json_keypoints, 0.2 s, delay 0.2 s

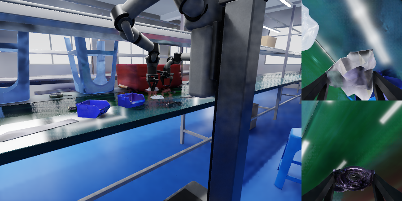R 505 -249 76, 9 -8 -99, 80 60 2, 49. L 368 9 86, 1 -1 -100, -85 52 -2, 57. Camera -455 676 237, 76 -61 -21, -62 -78 0
{"right": {"points": [495.2, -239.6, 195.6, 477.9, -270.2, 75.8, 533.1, -228.3, 77.1]}, "left": {"points": [366.6, 10.2, 205.5, 335.1, 28.8, 84.9, 400.7, -11.3, 86.1]}}

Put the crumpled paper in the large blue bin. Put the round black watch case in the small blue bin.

{"right": {"points": [453.6, -136.4, 202.5, 444.7, -169.5, 82.9, 484.0, -116.9, 83.4]}, "left": {"points": [350.0, 128.4, 221.3, 319.8, 150.2, 101.4, 380.2, 107.5, 101.2]}}
